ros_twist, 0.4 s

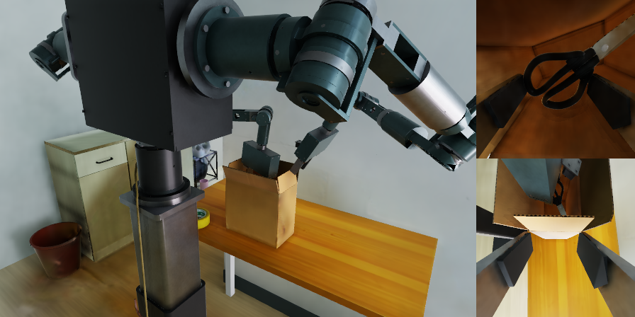R 508 -124 304, -1 49 -87, 100 2 0, 51. L 496 40 191, -1 12 -99, -25 -96 -12, 70. Base. Camera -369 -563 685, 74 58 -34, 62 -78 0

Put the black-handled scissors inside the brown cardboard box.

right_twist: {linear: {x: 0.000, y: 0.000, z: 0.000}, angular: {x: 0.00, y: 0.00, z: 0.00}}
right_gripper: {position: 0.050}
left_twist: {linear: {x: -0.006, y: 0.001, z: -0.053}, angular: {x: -0.01, y: 0.02, z: 0.01}}
left_gripper: {position: 0.030}
cmd_vel: {linear: {x: 0.000, y: 0.000}, angular: {z: 0.000}}
